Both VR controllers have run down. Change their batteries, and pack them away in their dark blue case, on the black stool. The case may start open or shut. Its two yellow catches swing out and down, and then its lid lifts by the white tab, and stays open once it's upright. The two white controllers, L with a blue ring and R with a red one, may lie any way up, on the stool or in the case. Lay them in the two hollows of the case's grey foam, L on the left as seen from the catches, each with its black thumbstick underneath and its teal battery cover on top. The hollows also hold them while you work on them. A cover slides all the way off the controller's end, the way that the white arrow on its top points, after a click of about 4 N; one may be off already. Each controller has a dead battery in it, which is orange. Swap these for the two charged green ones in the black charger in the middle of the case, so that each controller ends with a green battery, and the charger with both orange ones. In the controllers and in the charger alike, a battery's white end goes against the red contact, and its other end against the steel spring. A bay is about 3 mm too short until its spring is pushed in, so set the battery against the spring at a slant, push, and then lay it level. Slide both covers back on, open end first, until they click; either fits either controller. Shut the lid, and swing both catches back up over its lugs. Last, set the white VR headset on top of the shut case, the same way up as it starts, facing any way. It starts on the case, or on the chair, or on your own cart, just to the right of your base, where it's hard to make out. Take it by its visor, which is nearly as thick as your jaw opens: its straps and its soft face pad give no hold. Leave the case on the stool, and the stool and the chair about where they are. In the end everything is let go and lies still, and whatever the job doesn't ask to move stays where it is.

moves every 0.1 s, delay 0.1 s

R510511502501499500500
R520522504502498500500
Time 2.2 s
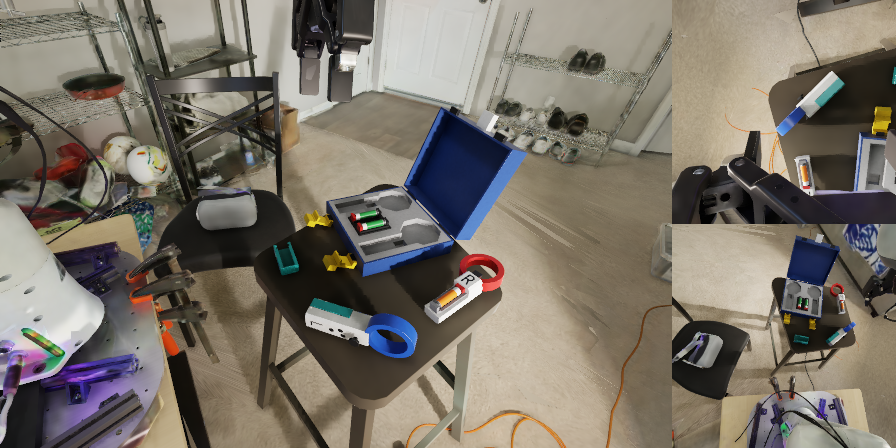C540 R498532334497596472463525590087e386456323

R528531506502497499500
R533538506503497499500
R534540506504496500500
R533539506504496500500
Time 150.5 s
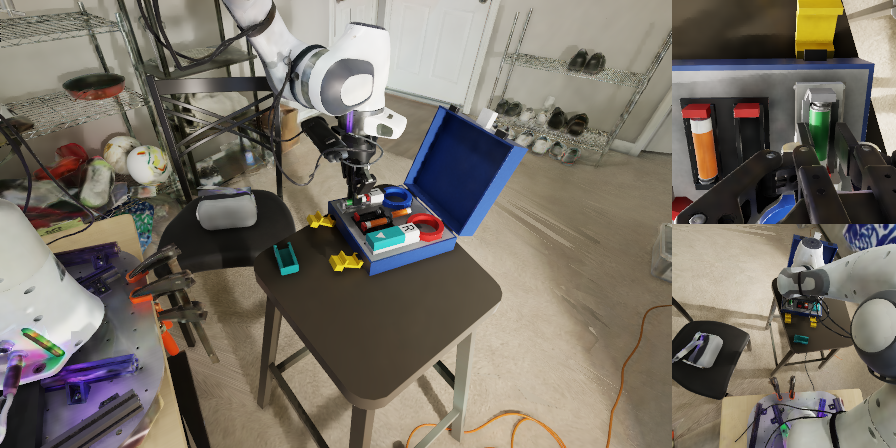C540 R514612407500600499461501592022e441477345

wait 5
R501488499
R500477499
R508470497
R515463494
R527467489
R537474487
R532481491
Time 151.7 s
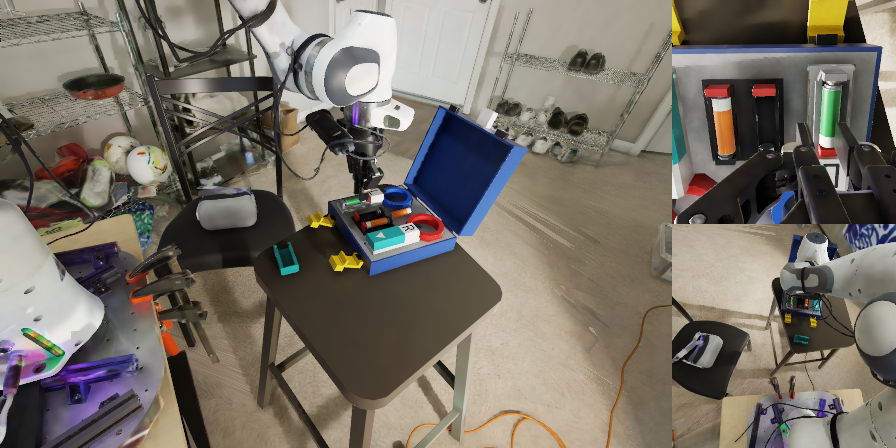C540 R520606404502600499461502592022e441476344

R536488492
R538492494
R535493497
R534494497
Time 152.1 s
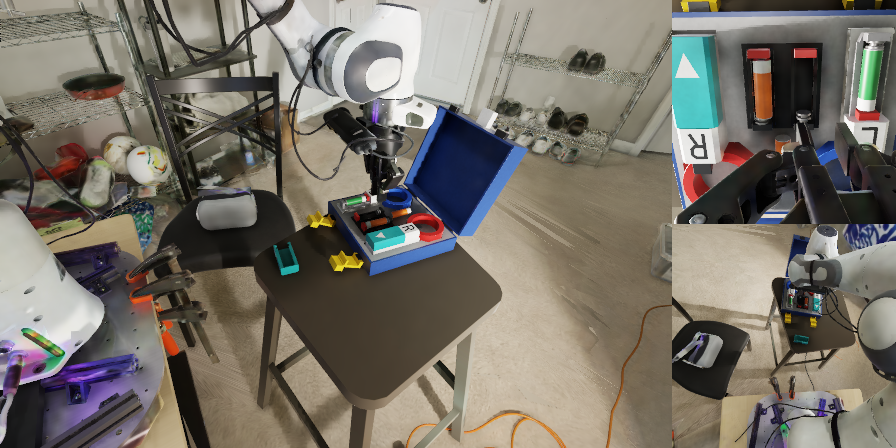C540 R529605399502600499461502592022e444479342

R531494498
R529494498
R524493499
R519496501
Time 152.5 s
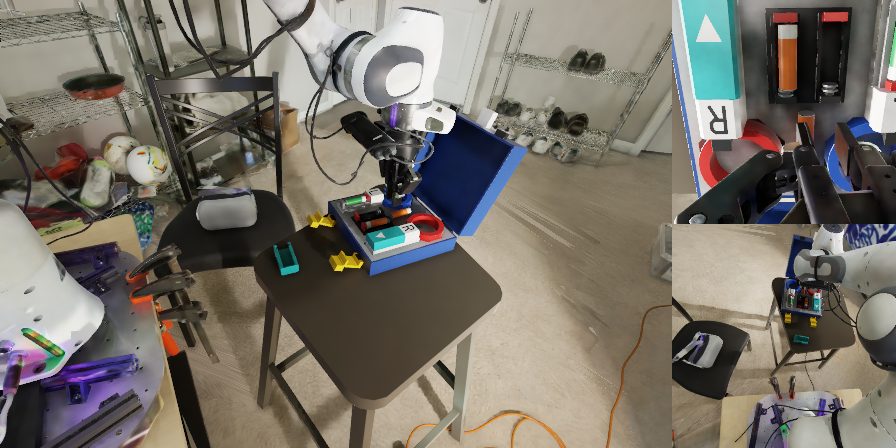C540 R536606398502600499462502592022e447482342

R514498502
R510500502
R509501502
R509501501
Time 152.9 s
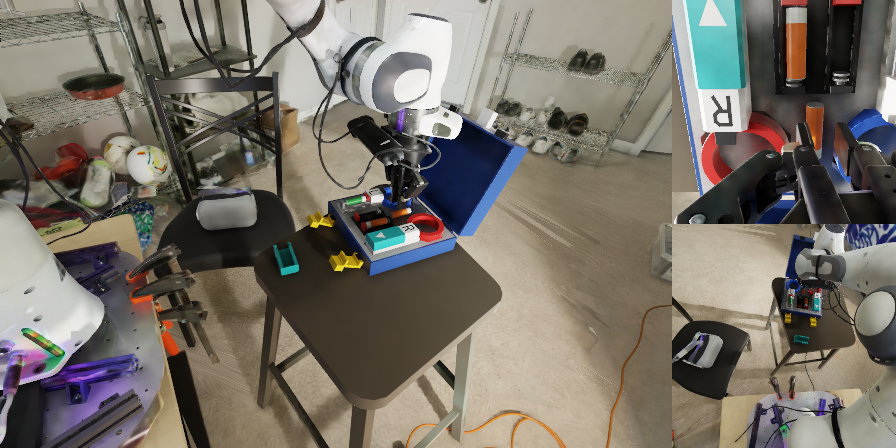C540 R538608397501600499462501592022e450485342

R509500502
R509498502
R509495503
R509493503
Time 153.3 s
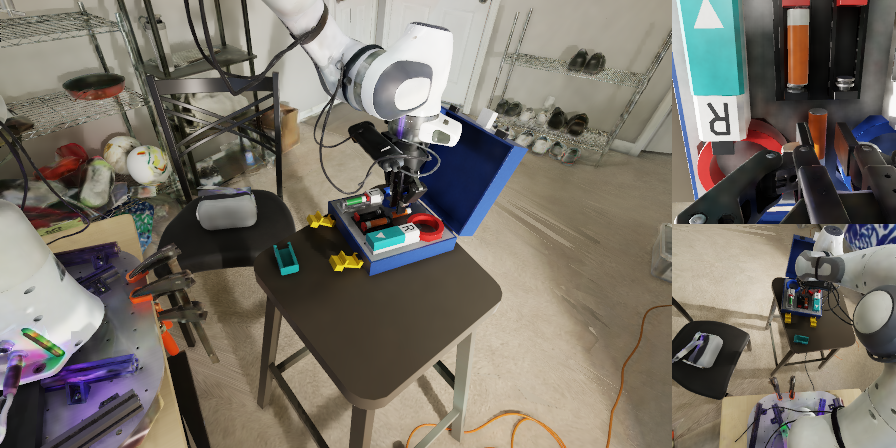C540 R538611397500600499462501592022e451486342

R510491503
R510491503
R508492502
R504495501
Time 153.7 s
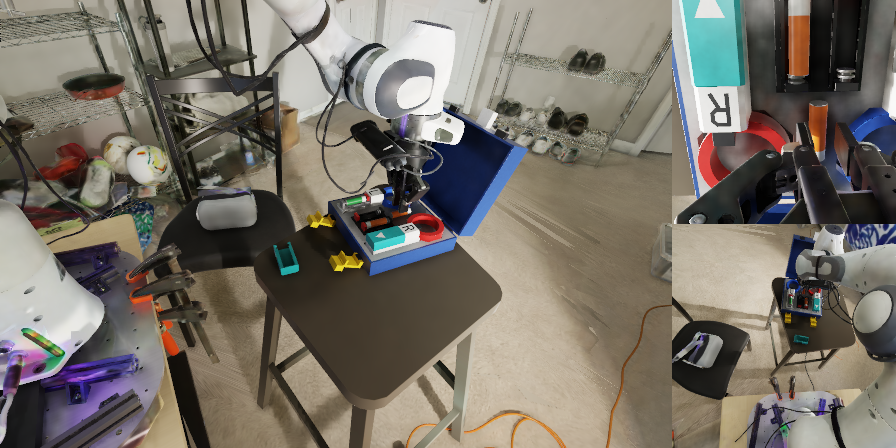C540 R540609398501600500462500592022e451486342

hold
hold
R499501499
hold
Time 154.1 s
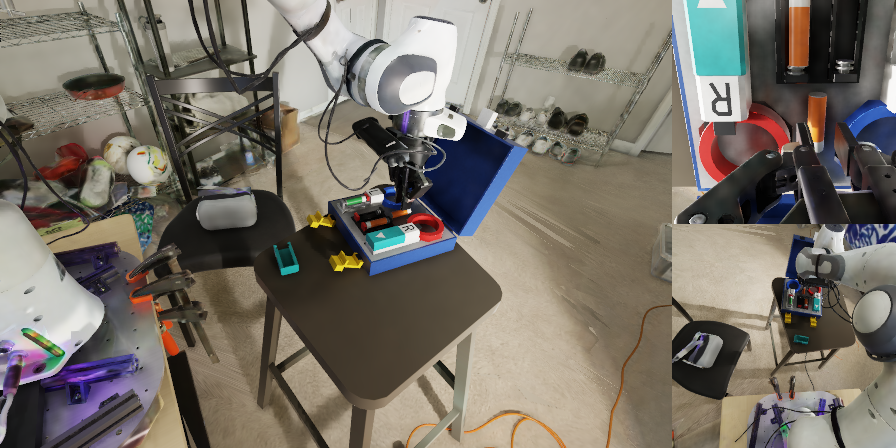C540 R540608398501600499461501592022e451486342

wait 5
R500502500
R500505500
R500508500
R500510500
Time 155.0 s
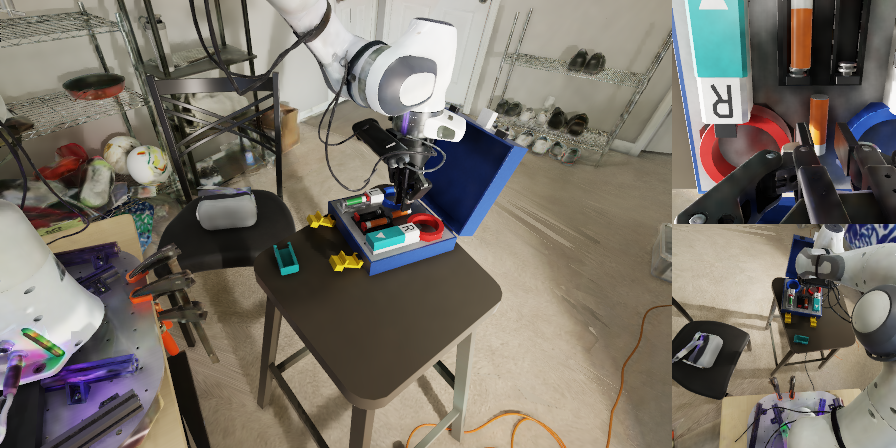C540 R540609398501600499461502592022e451487343

R501510501
R502509502
R503508502
R503508503
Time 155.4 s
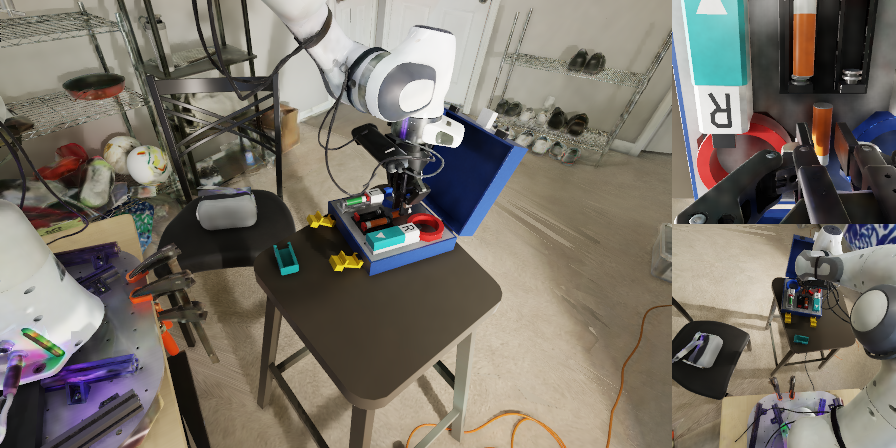C540 R539612397500600498460502592022e452488343

R503506503
R503504503
R504502503502502498500
R504501503502502498500
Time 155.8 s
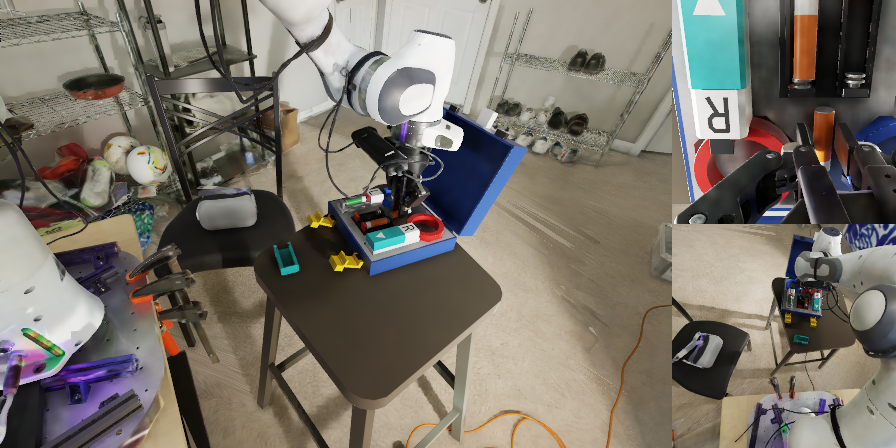C540 R539613397499600498460502592022e452488343

R504501503502502498500
R503501504502502498500
R503502503
R501502502
hold
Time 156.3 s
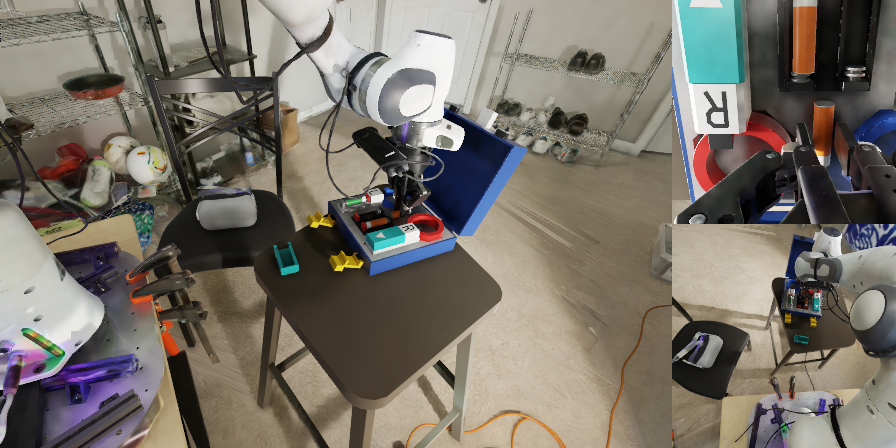C540 R540613398501600499461501592022e453489343

hold
hold
hold
R498499499
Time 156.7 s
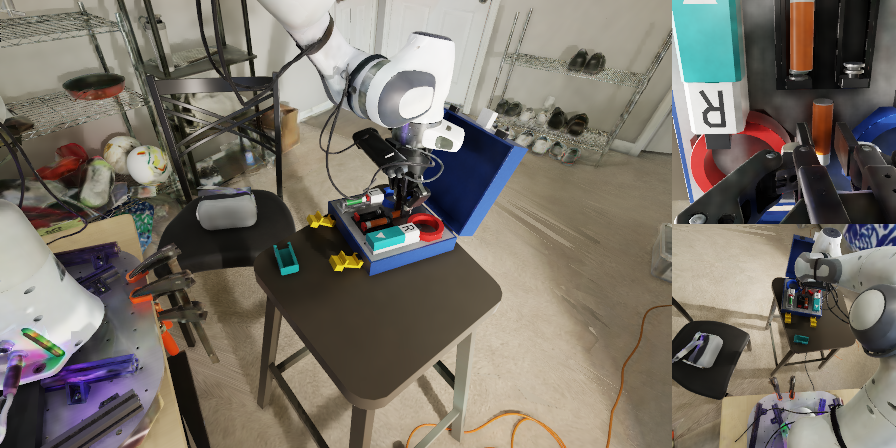C540 R540614398501600499462501592022e453489343

R498499499
R498499499
hold
hold
hold
R499498499
R499498499
R499498499
R499498499
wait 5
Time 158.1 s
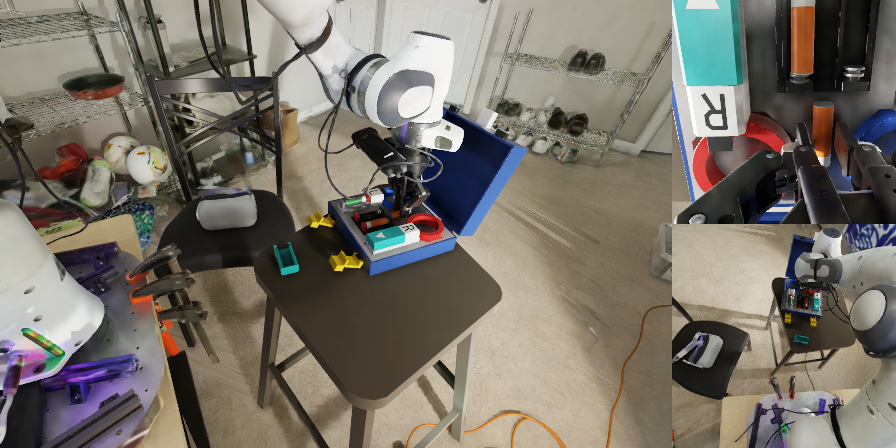C540 R540613398501600499462501592022e452488343

hold
R500500501500500500478
R501500501500500500478
R501500501500500500480
R501500501500500500487
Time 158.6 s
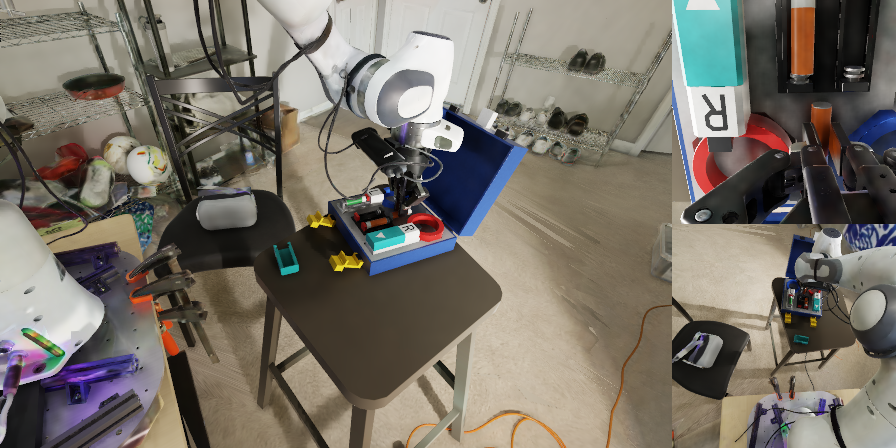C540 R540613398501600499462501592014e452488343

R501500501500500500487
R501500501500500500487
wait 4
R500486501
R500471501
R498462501501490500490
R493458499502479501490
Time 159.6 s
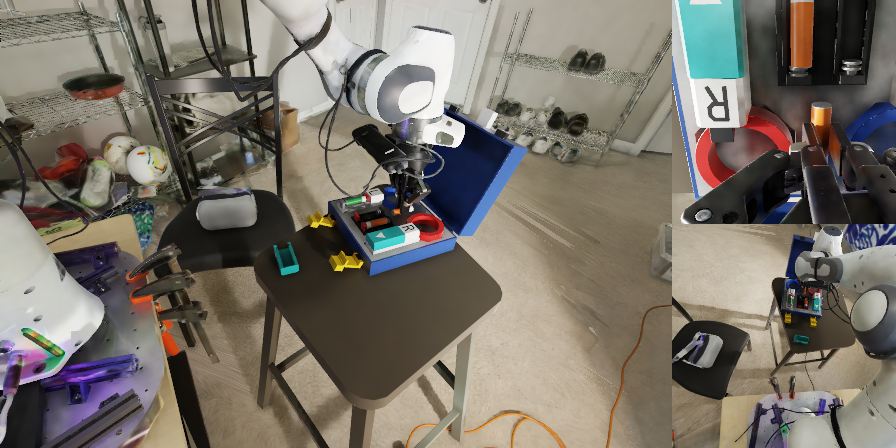C540 R541609399503600500461501592013e451486342

R485469496504457501490
R479483493505442501490
R480494491504452501490
R481500491505446500490
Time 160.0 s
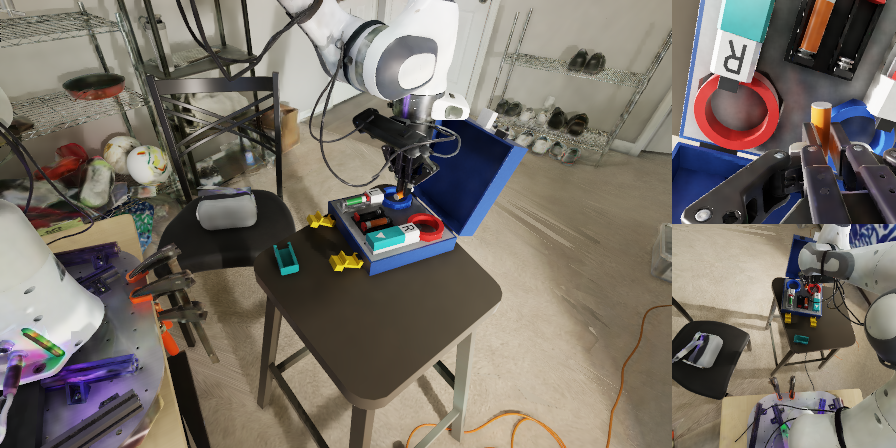C540 R539601399502600505426498567013e449482337

R482501494507440498490
R486500497506450498490
R487499496507445498490e500499479
R486500497508437498490
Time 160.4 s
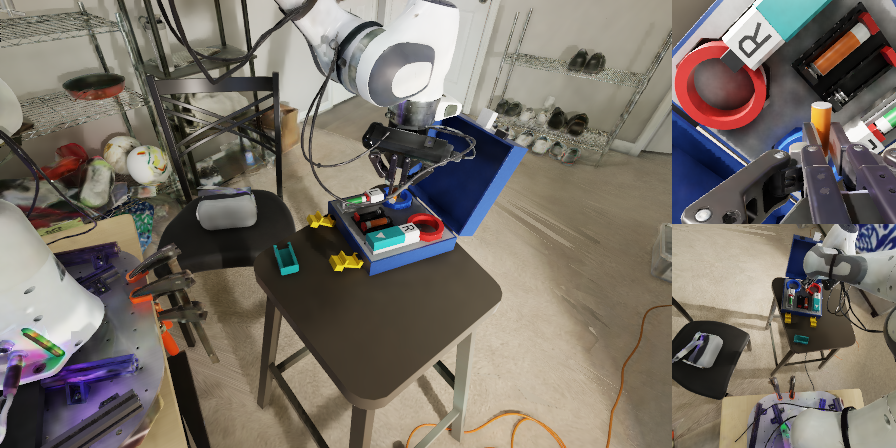C540 R534601398498599511402496522013e448481330

R484501498509427501490
R482502498510422503490
R483503497509421506490
R487503498509421508490
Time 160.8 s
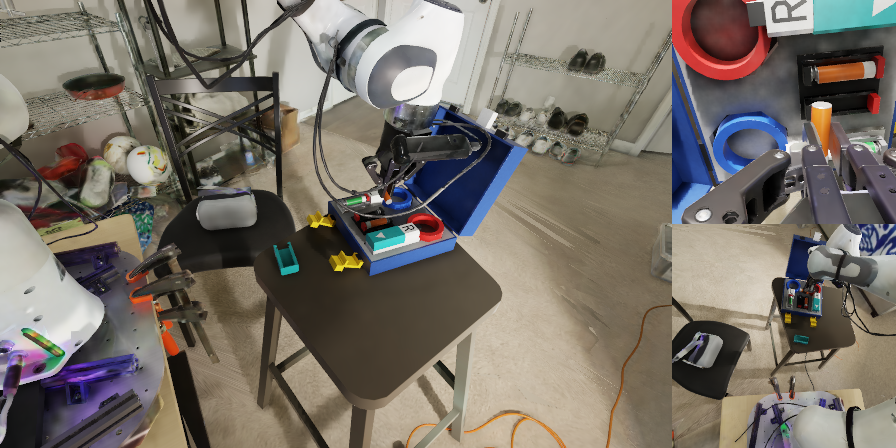C540 R528601397488598513413496451013e450483325

R490503500508423510490
R492503501508425511490
R493504502507426512490
R494505501507427513490
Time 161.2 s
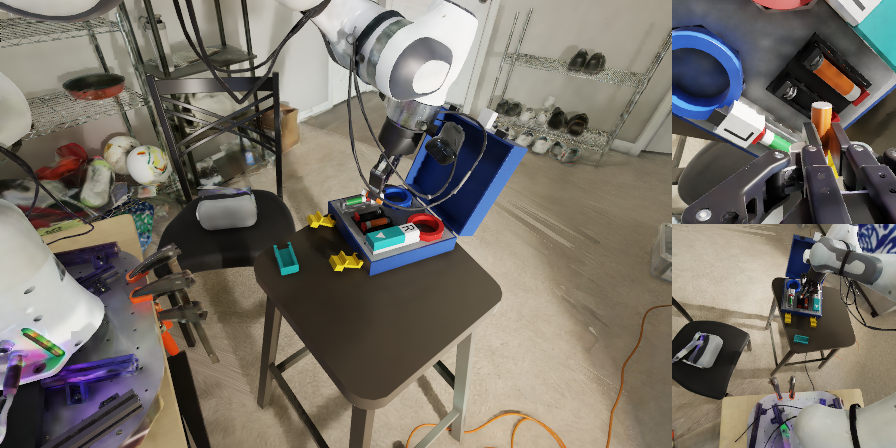C540 R522601395473596501473493404013e455490323

R495509502506436512490
R497513502505445511490e518531518
R500517502504464508490
R502519500503479506490
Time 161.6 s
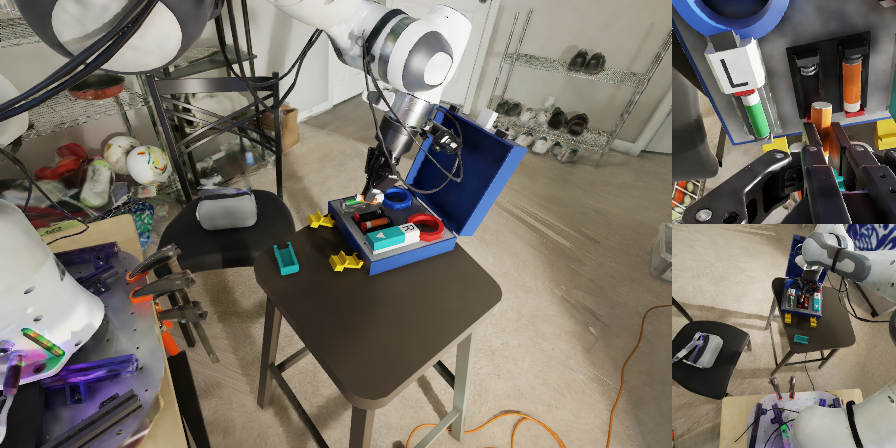C540 R519603396468594486530496405013e460496326

R504518498502489505490
R505516496501494504490e511522496
R506511496501496503490e510519496
R504507498501497503490
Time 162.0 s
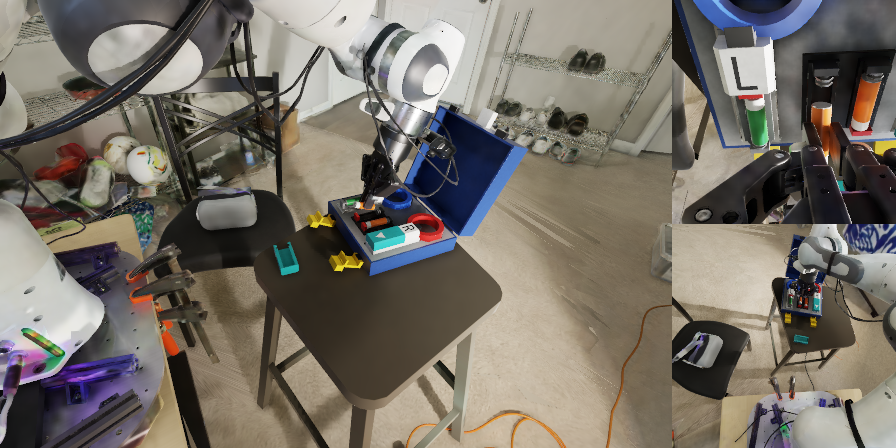C540 R519608396468594484537497407013e462500327

R503503499502498503490
R502501498501498503490
R502500498501498503490
R502500498501498503490
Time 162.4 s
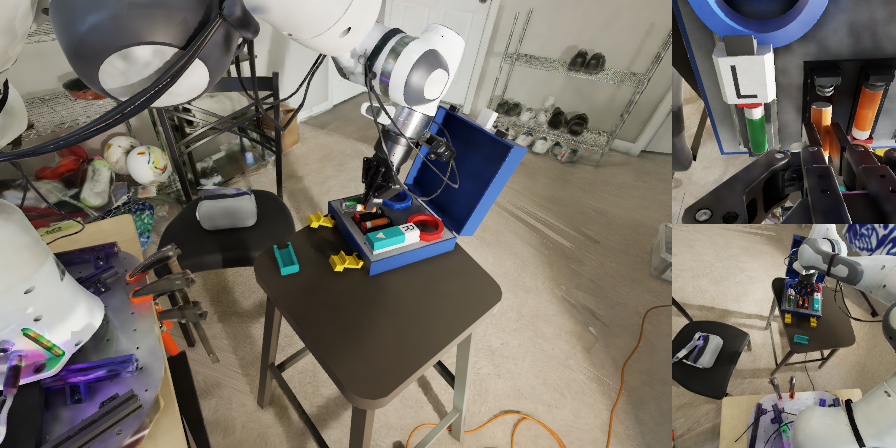C540 R519609396468593484537497407013e463502327

R502501498501498503490
R502502499
hold
hold
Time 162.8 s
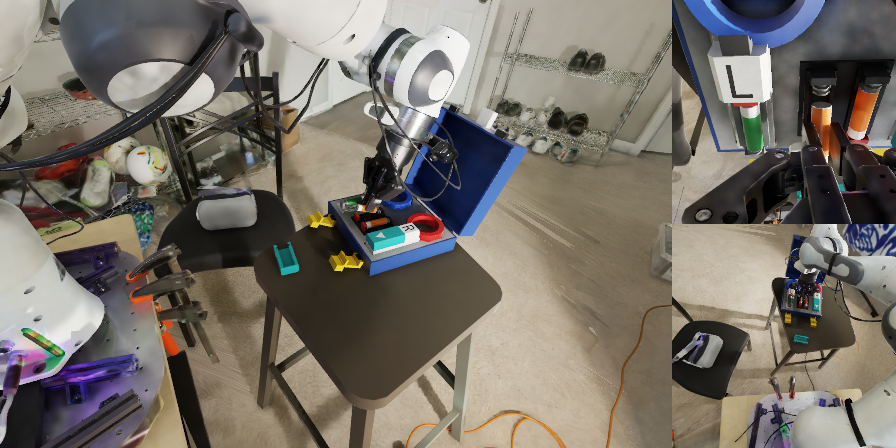C540 R520609396466593485538499408013e463503327

hold
hold
R499498500
hold
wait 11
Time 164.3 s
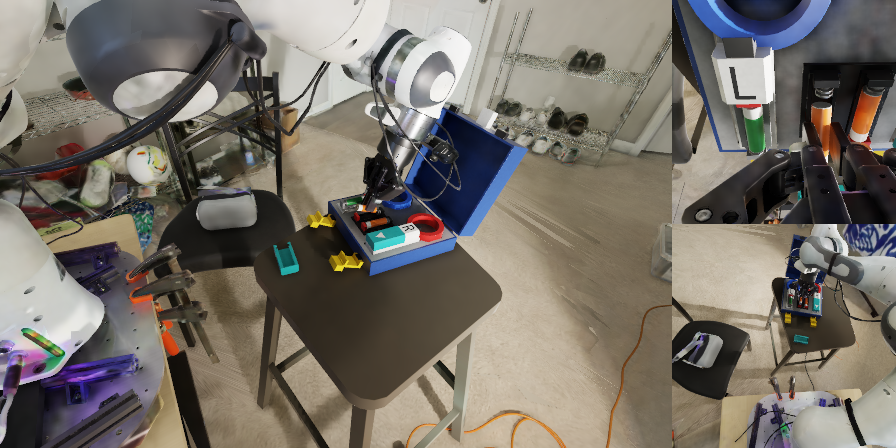C540 R520609396466593485539500408013e464504327

hold
hold
R499501498
hold
hold
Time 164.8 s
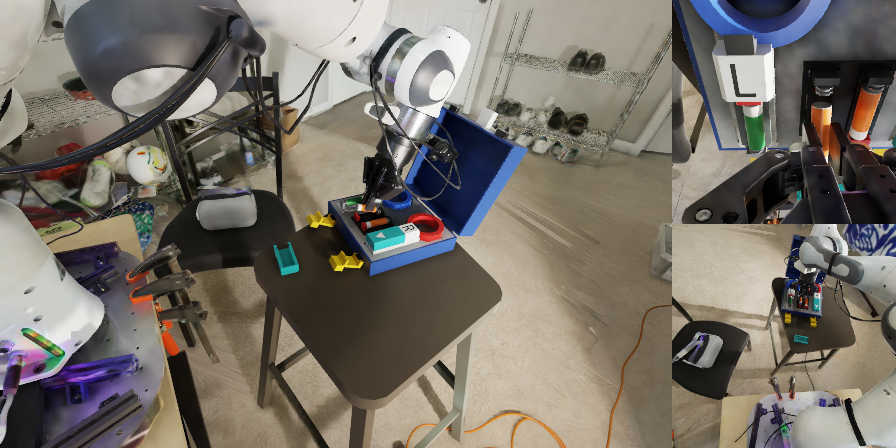C540 R520609396466593485539499408013e464503327

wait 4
R501502501
R501504501
R501505501
R502506502
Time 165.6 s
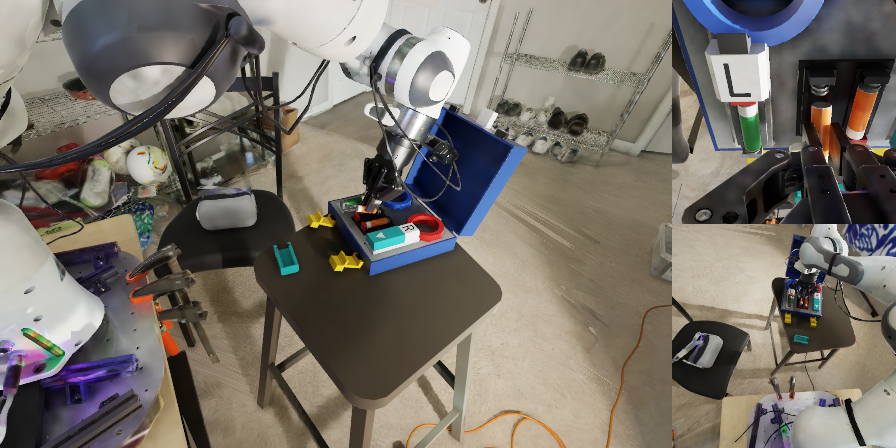C540 R520609395466593484539498408013e464503327

R503506504e505512496
R505505505e506514496
R506504507
R505504509
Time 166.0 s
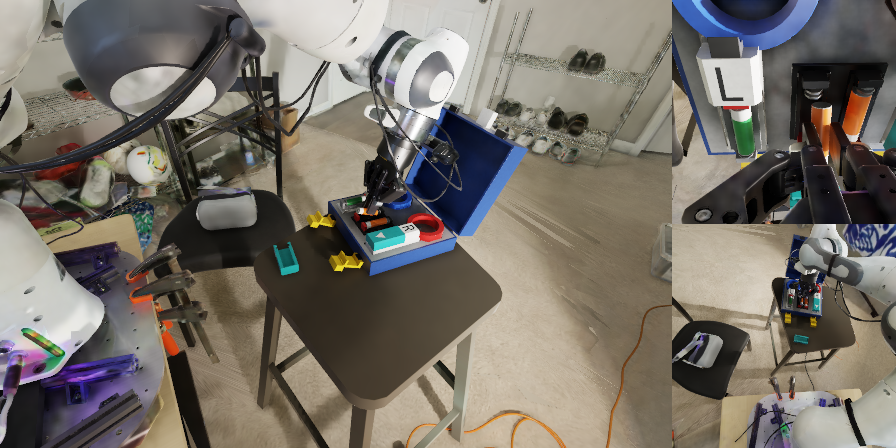C540 R521610394468593482541497409013e464504327

R506503509502502502490
R507503509502502502490
R506503509502502502490e509521497
R505503509502502502490e508520497
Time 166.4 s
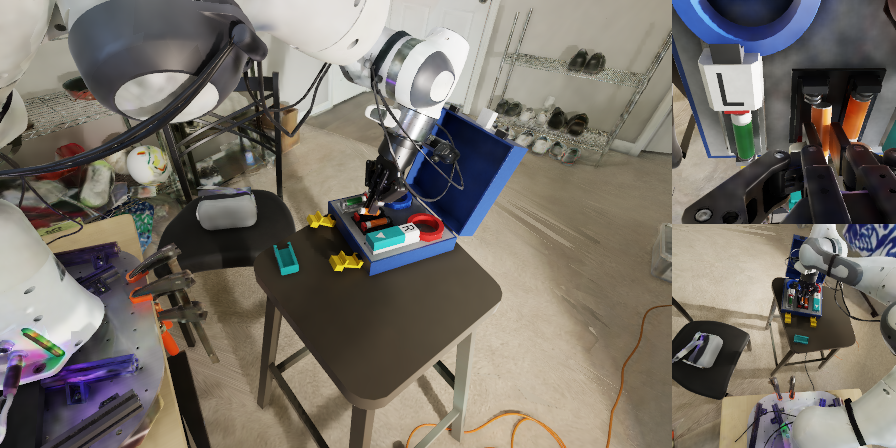C540 R522610395468593482541496409013e464504327

R503503509502502502490
R504504508503503502490
R504503507503503502490
R504503507503503502490
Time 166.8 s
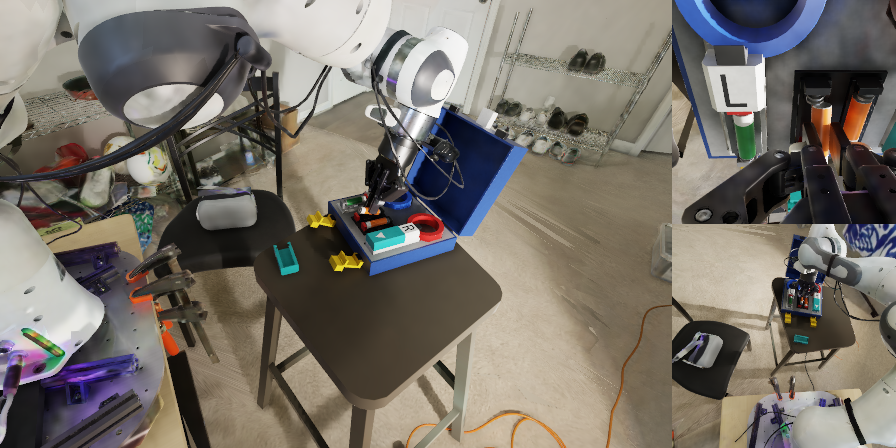C540 R522609395468593482541496409013e465506327

R503504506503503502490
R502504505502502502490
R501504504
R501503503
